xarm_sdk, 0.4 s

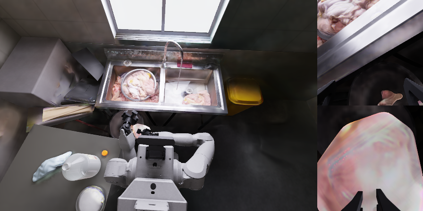R 324 150 -175, 37 56 -74, 92 -34 19, 15. L 446 242 -5, 80 -2 -60, -35 -83 -44, 89. Camera 44 -16 1124, 40 2 -91, 5 -100 0
right.set_servo_cartesian([324.3, 149.7, -174.8, 165.4, -40.1, 79.0])
right.set_gripper_position(142)
left.set_servo_cartesian([446.0, 241.9, -4.7, -144.2, -41.9, -48.9])
left.set_gripper_position(844)

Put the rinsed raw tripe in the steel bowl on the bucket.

right.set_servo_cartesian([330.3, 207.4, -189.5, 164.3, -41.4, 77.8])
right.set_gripper_position(0)
